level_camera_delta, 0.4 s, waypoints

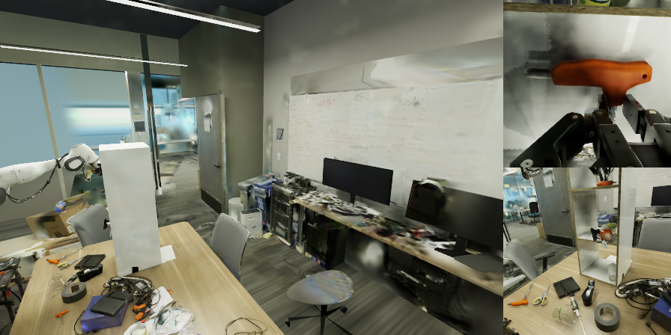R -945 502 1569, 43 85 31, -56 -2 83, 19. Camera 1152, 0 24 97, 100 0 0

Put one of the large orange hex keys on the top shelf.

R510520494496504501481
